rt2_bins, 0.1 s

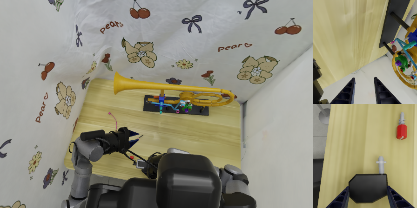R 197 110 35, -1 50 -86, 100 0 -1, 50. L 319 160 213, 42 -59 -69, 86 2 51, 28. Camera 20 56 1292, 41 2 -91, 7 -100 1

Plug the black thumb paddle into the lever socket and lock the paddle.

0 133 124 132 135 128 118 233 128 128 128 128 128 128 185
